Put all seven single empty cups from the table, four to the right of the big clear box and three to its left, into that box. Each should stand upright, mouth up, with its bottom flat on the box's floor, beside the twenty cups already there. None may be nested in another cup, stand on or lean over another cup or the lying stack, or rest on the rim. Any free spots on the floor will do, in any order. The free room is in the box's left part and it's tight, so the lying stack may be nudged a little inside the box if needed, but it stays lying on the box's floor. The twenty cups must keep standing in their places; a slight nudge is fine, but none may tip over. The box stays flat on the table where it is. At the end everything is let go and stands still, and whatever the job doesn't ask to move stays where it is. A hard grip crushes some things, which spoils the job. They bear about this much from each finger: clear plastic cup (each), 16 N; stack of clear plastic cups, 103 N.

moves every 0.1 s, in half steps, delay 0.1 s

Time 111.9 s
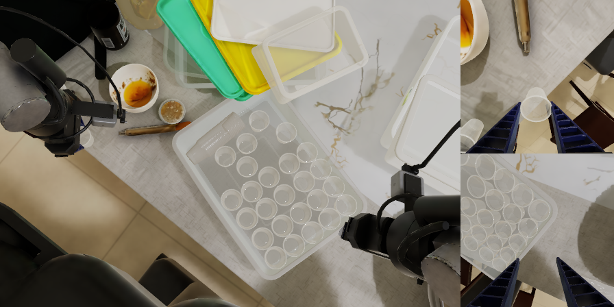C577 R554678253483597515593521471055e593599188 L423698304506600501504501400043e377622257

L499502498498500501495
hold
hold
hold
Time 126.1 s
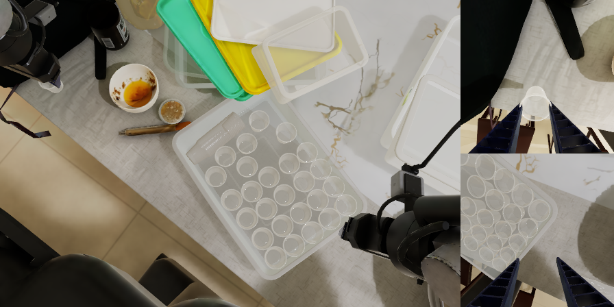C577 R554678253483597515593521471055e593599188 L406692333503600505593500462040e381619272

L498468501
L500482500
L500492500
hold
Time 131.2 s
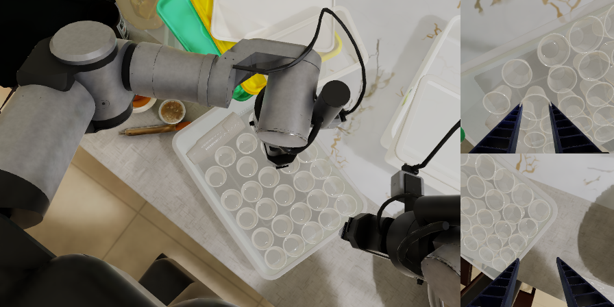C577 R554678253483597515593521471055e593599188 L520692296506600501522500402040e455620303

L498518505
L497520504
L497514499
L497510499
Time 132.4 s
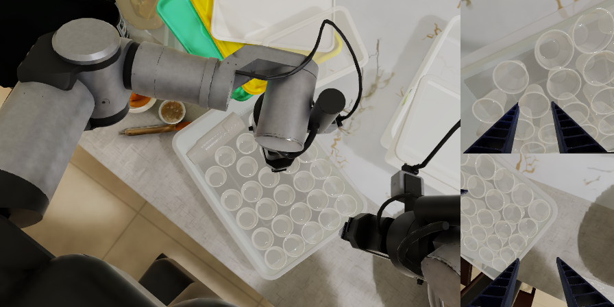C577 R554678253483597515593521471055e593599188 L520696296506600501522500402047e455619304

L499470503500500500509
L501468502500500500509
L504478503502500499505
L504490503
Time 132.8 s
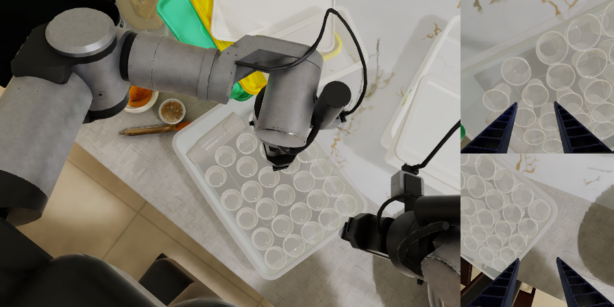C577 R554678253483597515593521471055e593599188 L520690296505600501522500402055e455616305

L499498503
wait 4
L488494507498498501500e491494505
L455482522498498505500e467480514
L416466537499498510500e438462525
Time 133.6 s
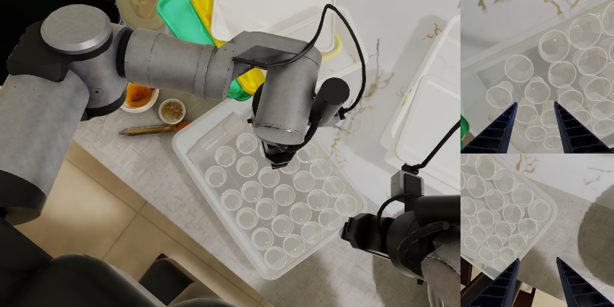C577 R554678253483597515593521471055e593599188 L517689298504600501522500403056e453614306

L384450541499498514500e416446526
L363440537498498517500e404436521
L358438524496500518500e401432511
L367442512495500516500e409436500
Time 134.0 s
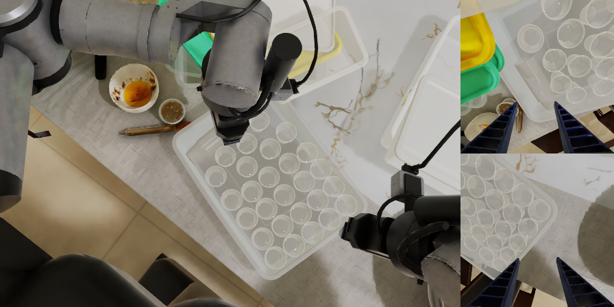C577 R554678253483597515593521471055e593599188 L491678306493600499525501403056e436603310

L395454501496498514500e428448494
L435472497498498508500e458468494
L475490496e485488497
L496498497
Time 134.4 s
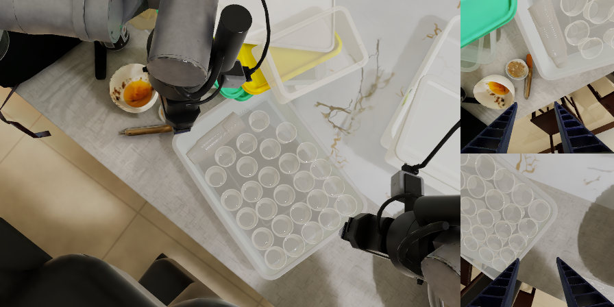C577 R554678253483597515593521471055e593599188 L473670307485599497526501403056e423594310

hold
hold
hold
hold
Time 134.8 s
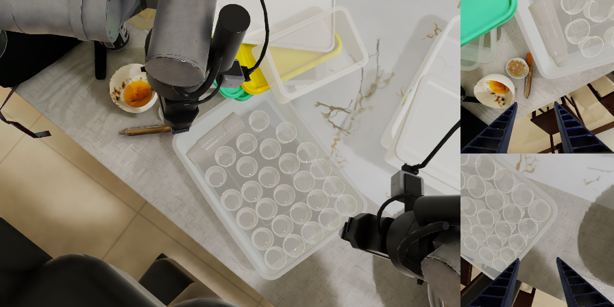C577 R554678253483597515593521471055e593599188 L473670307485599497526501403056e423593310

hold
hold
hold
hold
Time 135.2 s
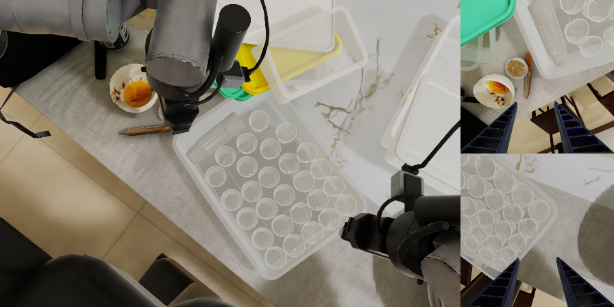C577 R554678253483597515593521471055e593599188 L473670306485599497526501403056e423593310

hold
hold
hold
hold
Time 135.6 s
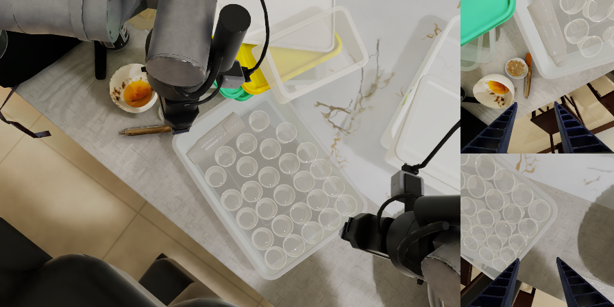C577 R554678253483597515593521471055e593599188 L473670306485599497526501403056e423593310

done
